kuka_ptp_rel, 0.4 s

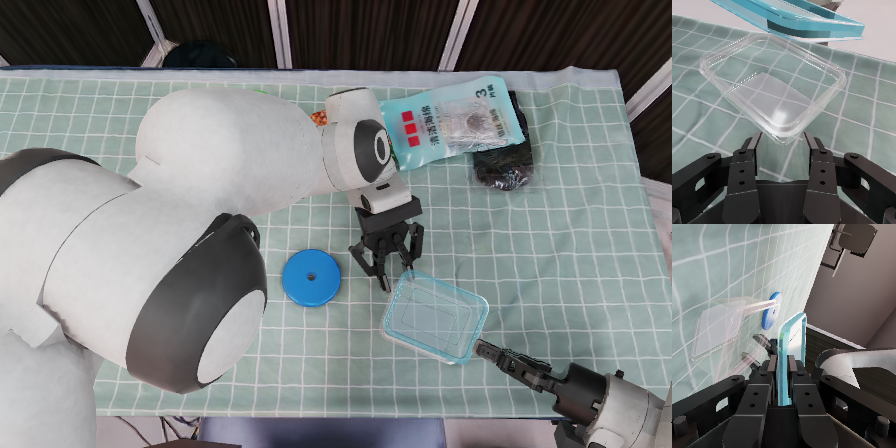R joints -20 12 -26 -163 68 97 27, 274 -236 118, 38 89 -24, -25 35 90, 8. L joints -19 42 -8 -103 -35 107 103, 394 -104 40, -68 -35 -64, -46 89 1, 36. Camera 175 -4 837, 36 2 -93, 10 -99 2

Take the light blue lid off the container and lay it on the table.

R: PTP_REL {A1 0.08, A2 -0.87, A3 -0.29, A4 2.78, A5 -1.32, A6 0.07, A7 5.71}
R: GRIP(0.2)
L: PTP_REL {A1 0.70, A2 -0.07, A3 0.62, A4 1.68, A5 0.41, A6 -2.01, A7 0.23}
L: GRIP(62.2)
